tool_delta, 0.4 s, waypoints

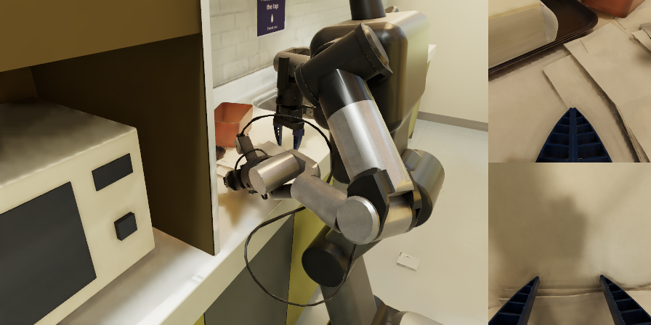R 147 538 1126, 1 100 2, 59 1 -81, 71. L -29 544 910, -38 53 76, 89 0 45, 0. Camera 554, 0 47 88, 100 0 0

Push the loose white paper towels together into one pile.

R499497501500500500499 L499498503500500500500
